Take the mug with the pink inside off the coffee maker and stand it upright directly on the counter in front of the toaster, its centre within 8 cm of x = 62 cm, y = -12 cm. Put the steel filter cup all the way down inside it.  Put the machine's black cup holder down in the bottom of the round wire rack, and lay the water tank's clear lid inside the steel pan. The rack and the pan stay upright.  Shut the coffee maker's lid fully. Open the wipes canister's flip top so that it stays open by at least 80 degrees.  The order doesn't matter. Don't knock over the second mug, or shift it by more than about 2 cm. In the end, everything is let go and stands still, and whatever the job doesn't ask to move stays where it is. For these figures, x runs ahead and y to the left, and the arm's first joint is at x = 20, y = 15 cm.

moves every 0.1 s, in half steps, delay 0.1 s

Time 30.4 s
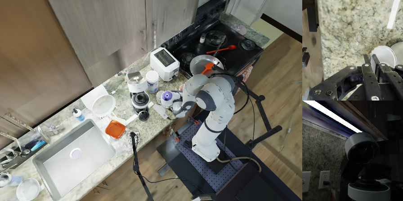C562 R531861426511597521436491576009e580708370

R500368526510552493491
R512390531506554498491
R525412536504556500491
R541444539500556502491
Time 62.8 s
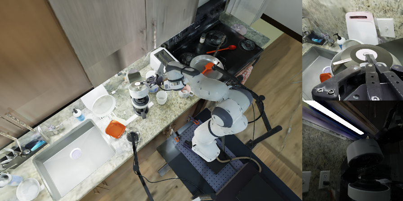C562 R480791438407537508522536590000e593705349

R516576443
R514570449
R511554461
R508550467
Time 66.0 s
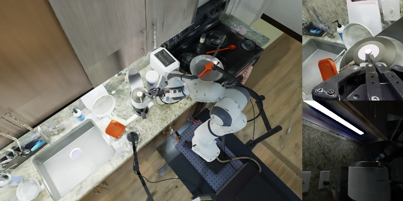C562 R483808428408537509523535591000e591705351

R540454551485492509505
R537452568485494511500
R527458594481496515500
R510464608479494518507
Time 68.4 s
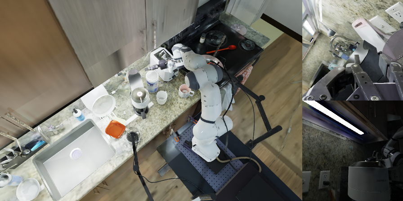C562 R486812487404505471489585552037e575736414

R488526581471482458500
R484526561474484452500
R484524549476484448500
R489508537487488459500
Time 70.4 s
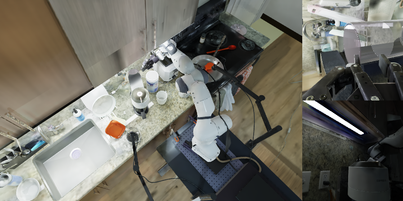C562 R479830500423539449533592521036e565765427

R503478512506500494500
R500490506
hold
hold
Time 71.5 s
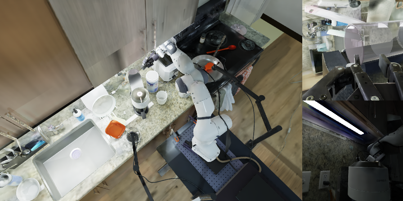C562 R479828502425543450536590523036e565765427

R500496502
R500494502
R498494502
R498496502
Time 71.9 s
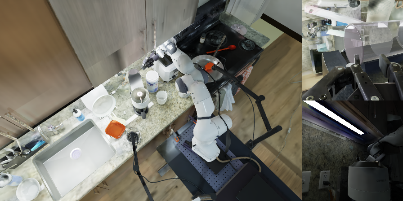C562 R479828502425543450536590523036e565765427

hold
hold
hold
hold
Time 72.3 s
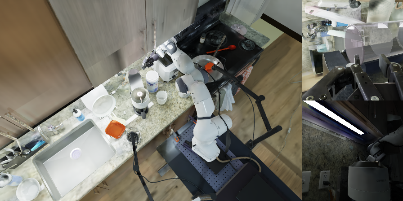C562 R479827502425543450536590523036e565764426

hold
hold
hold
hold
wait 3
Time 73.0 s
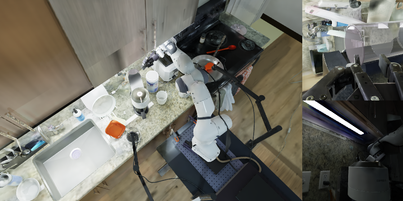C562 R479828502425543450536590523036e565764426

R485510491500500500512
R472520480500500500512
R460528471500500498517
R453534463500500498508
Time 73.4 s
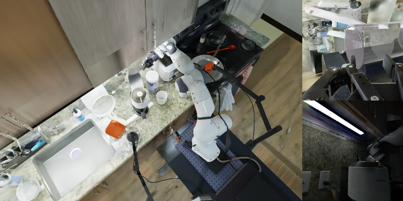C562 R477829501424542450536591523049e564764426

R455530465502500498511
R462526469
R474520478
R485516485
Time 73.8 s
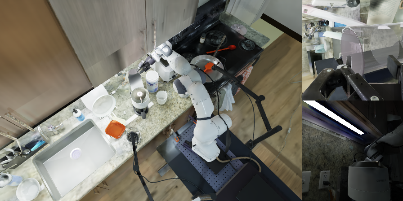C562 R469835495425544450537590524060e561764424

R495512492
R500510498
R500510500
R500510500
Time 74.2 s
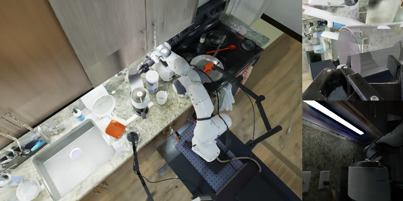C562 R469837494425544450536590524060e560764424

R500510502
R502510502
R504510504
R508510505
R513510507
R515510511
R517510511
R519510511
R519510511
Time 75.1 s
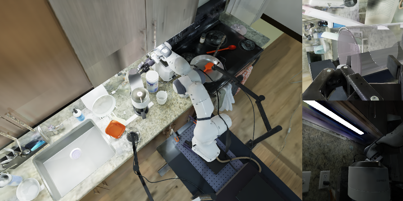C562 R470837495425543451536590524060e560764424

R519510509
R515506507
R512500503
R508494501
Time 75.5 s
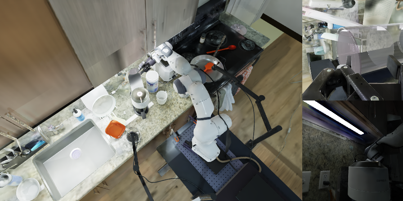C562 R471837497424543452536590523060e561763424

R508488499
R508480499500496498493
R508472499498496498493
R508466497498496498484
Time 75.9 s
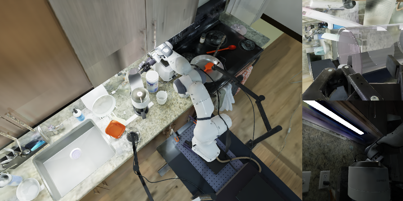C562 R471835497424543452536590524053e561763424

R508462497498496498489
R508470495496496496492
R510478493496496496500
R511488491494496496500
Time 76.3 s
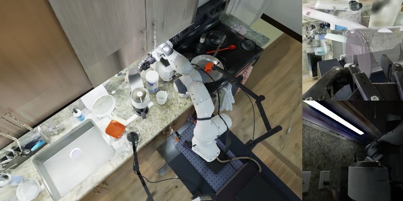C562 R471831498423543453535590525042e561761424

R511494491494496496500
R511496491494496496500
R511496491494496494500
R510498495496496496500
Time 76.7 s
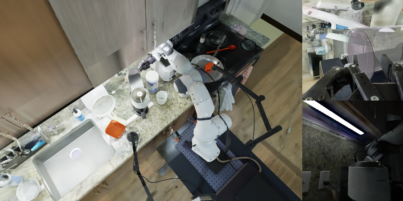C562 R471831497424543452535590525042e562761424

R508498497
R504500502
hold
hold
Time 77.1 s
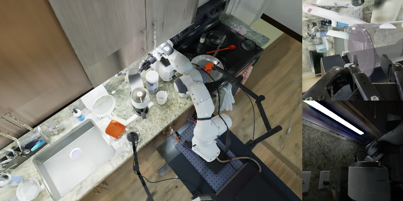C562 R472830496425543450536590523042e562761424

R498504502
R498506502
R498506502
R498506502
R498506500
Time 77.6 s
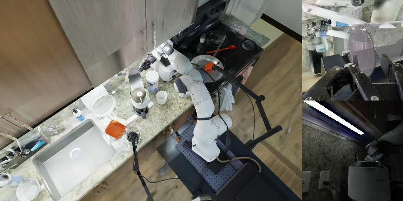C562 R473830497425543450536590524042e562761424

R498504500
hold
hold
hold
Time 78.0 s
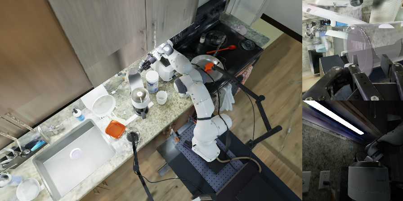C562 R472831497425543450536590524042e562762424

hold
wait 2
R500498500500502500460
R500498500500502500460
R500498500500502500462
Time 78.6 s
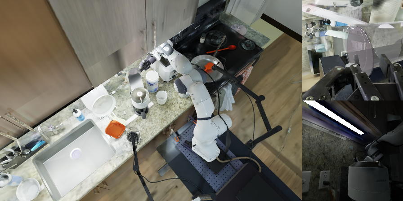C562 R472831497425544450536590524033e562762424

R498498500500502500472
R498498500500502500481
R500500500500502500489
R500504498500500500491
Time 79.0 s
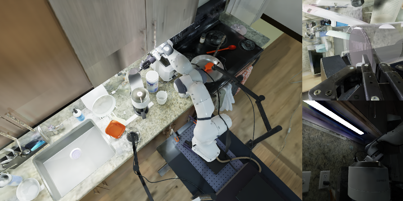C562 R472830497425543450536590524009e562762424

R502506498500500500491
R502508498500500500491
R502508498
R502508498
R502506498
R502506498
R504496500498500500491
R506486502498500502491
R517470507494500506491
R525454514493500511491
R542434531489504521492
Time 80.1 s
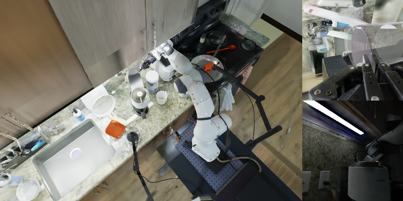C562 R472829497424542450535591523008e563762425

R553420546490506529493
R564412557493510539495
R567406563495512548500
R570418531501500548500
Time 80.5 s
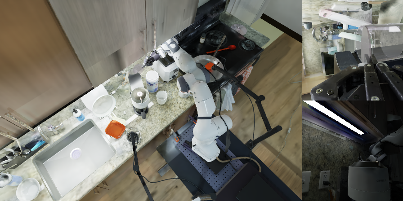C562 R480821503418531452526595517003e568762427

R574436497507488544500
R570452473511482537497
R563466453514476531497
R562474441516472525497
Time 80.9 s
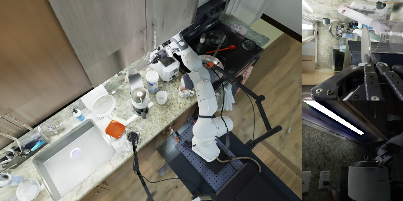C562 R494816503416516449506598521003e576762429

R563480431517470519497
R546478449513478513497
R552476448515476511497
R562476443517472511497
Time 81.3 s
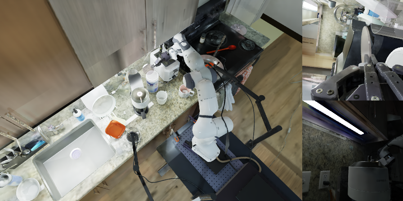C562 R500817495421514441498596526003e578762430

R570478439519470509497
R582482444521468509497
R591484449523466506497
R583484460521470507497
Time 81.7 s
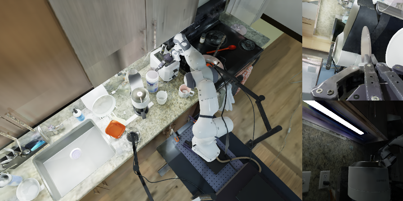C562 R510818487430517431490594533003e580760429

R586486470522468504497
R590488475526466504497
R583488482524468502497
R586488492526468502497
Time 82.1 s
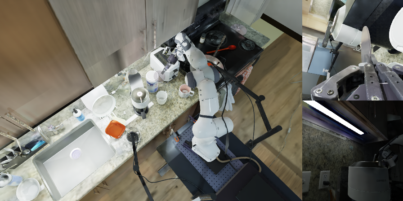C562 R522820481441524423484590541003e581759429

R592488495526466500497
R584488500524470500497
R589490506526468500497
R593492509528468500497
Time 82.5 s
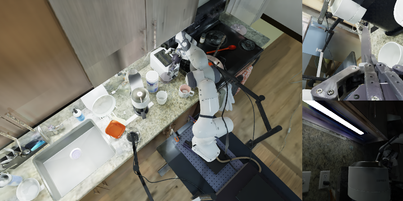C562 R536822479454534418477584549003e582759429

R585490510524470500497
R587490514524470498497
R591490515526468498497
R585490516524470498497
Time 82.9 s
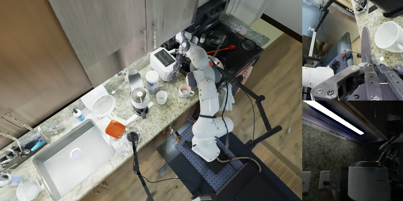C562 R547824480464544417472579554003e583759429

R588490520526470498497
R588490524528468496497
R580492524528470496497
R580494528530470496497
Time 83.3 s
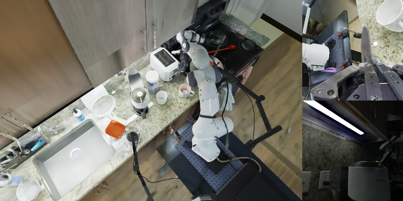C562 R561826482477553418465574558003e583757429

R584496530530470496497
R580498526528472496497
R584498524526472496497
R586498522526472496497
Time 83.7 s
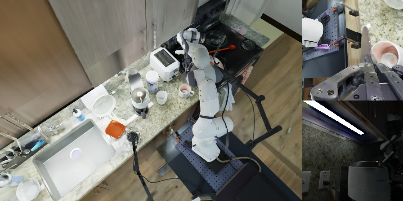C562 R574828486490564424458567561003e583754427

R586498522526472496497
R586496522526472496497
R586496522526472494497
R588496524524470494497
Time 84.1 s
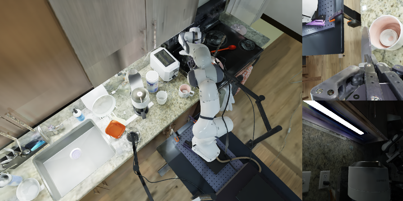C562 R588831490502572431452561563003e583749425

R559492516518478497497
R559492518516480495497
R566494523518478493497
R580498530519476491497
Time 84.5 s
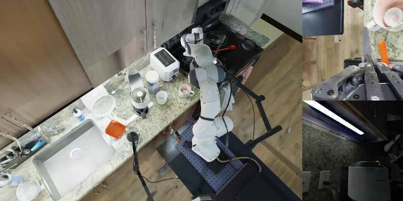C562 R600832493513578439447558562003e583744422

R560494524516480493497
R560494528513484491497
R563494536511484487497
R573496545511484483497
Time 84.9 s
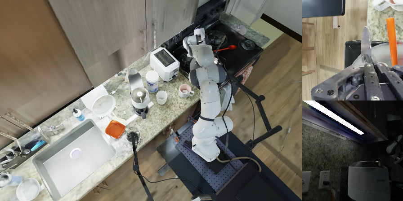C562 R610834496521580444445557561003e584742421

R555494540509486487497
R560502548507488483497
R564508556505490482497
R575514567502490478497
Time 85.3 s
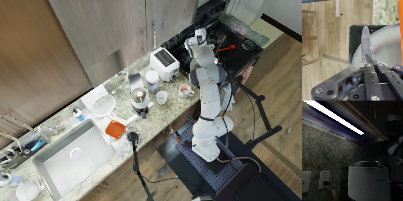C562 R621835499531580448447560560003e585745423

R567538567503492480497
R555556562503492484497
R538554553503492488497
R521550545503494492497
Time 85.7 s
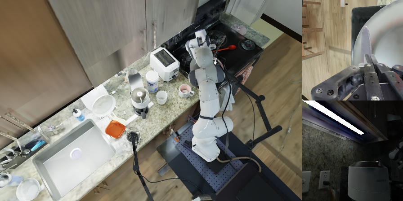C562 R629840503537577448451564559003e585751426

R511542537504494494497
R504534534506496496497
R502528532506498498497
R502518530506498498497
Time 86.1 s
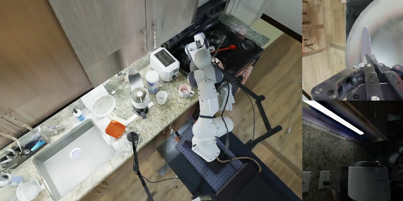C562 R631849504540575448451566557003e585757429

R500514530506500498497
R500514530506500500497
R500512530508500499497
R500514528508500499497
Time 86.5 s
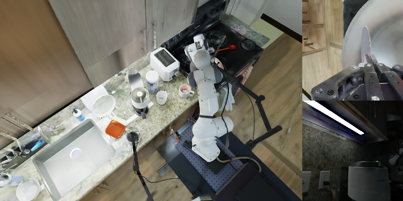C562 R631852505541575448451566557003e585758429

R498516528506500500497
R496516524506502500497
R496514524
R498512522
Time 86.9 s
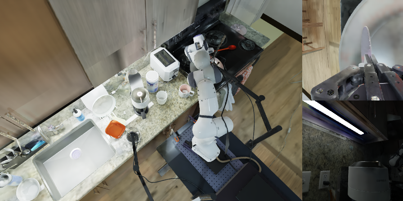C562 R631853506541575449451566557003e585759430

R497510520
R497510520
R497510520
R497510520
R497510518
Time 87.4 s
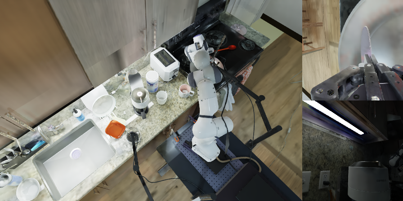C562 R631853506542575449452566558003e585760430

R495508514
R495504510
R496502504
hold
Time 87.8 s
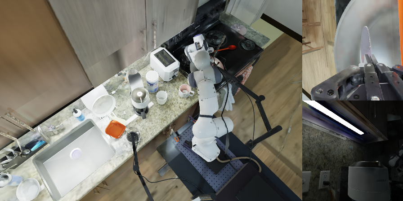C562 R631855508541576450452565559003e586762431

R496498496
R496498496
R496498496
R496498496
R496498496
R496498496
R496498496
R496498496
R498498496500500500517
R498496496500500500517
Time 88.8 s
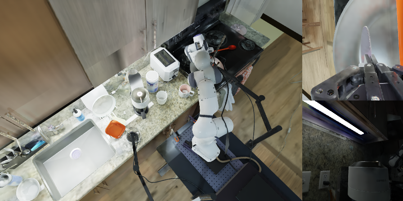C562 R631855509541576450452564559005e586762431

R500496496500500500515
R502496498500500500506
R504494498
R504494498
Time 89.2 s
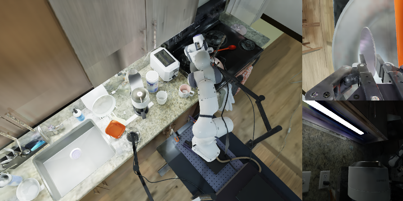C562 R630855508541577450451564559021e586762431

R504494498
R504494498
R504494498
R504494498
R502494498
R494486506
R489476513
R481468519
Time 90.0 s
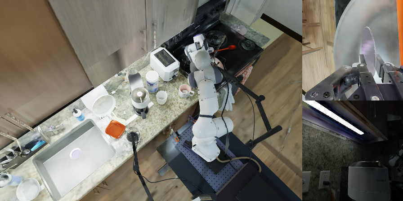C562 R631854508541577450452564560021e586762431

R478462526
R472442534
R471428538
R448428530502504506500
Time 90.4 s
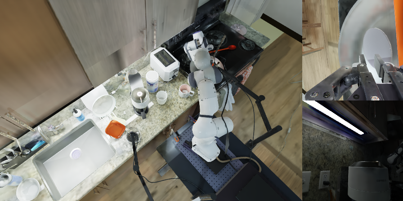C562 R628846510540577450452564560021e586761430

R427438519505510510500
R414472502509516513500
R407498487511520515500
R404516473511524517500
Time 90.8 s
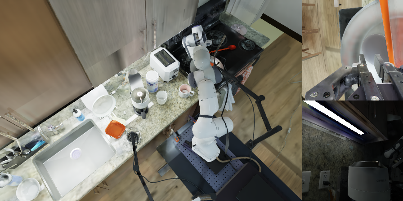C562 R617837512533581450453559566021e585759429

R426520473509518513500
R428522469509518513500
R421524468511520515500
R411526464513524517500
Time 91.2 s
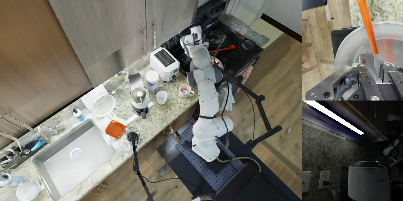C562 R607839508523584450456555571021e583753427

R428520471513520513500
R425518467513520513506
R419520466513522515506
R411522462515524517500
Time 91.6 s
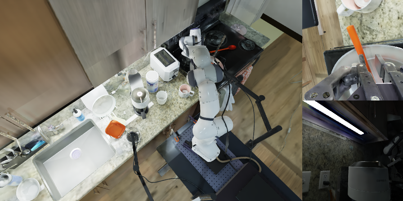C562 R594842503511588453461547579027e581744422

R430518469513520513500
R427516467513520513500
R423516467513522515500
R413520466515524517500
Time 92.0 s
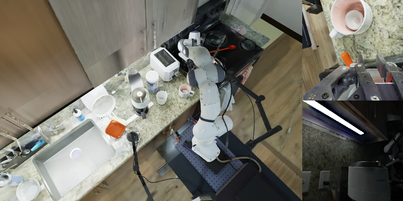C562 R584845499501590456465541584027e580738417

R432516473513520513500
R430514471513522513500
R424512471515524515500
R415514468517528517500
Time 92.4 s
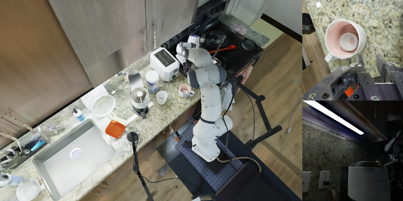C562 R573847494489592461472534590027e579732412

R409512464517530519500
R409510462518532521500
R419506468517528519500
R423502467518530521505
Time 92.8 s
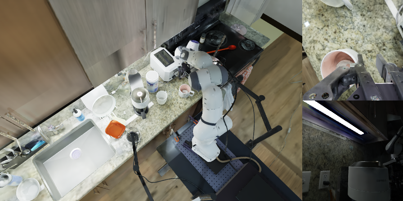C562 R557850489473592472483525595027e579726405

R422498470520532523505
R438496476515528519500
R438492476518528521500
R432490477522532524500
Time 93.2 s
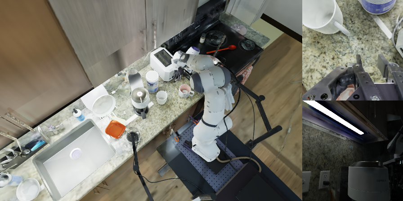C562 R546851484459589483496517598032e579720399

R430486477524534530500
R432484475524534530500
R442478478524534530500
R449474482526534530500
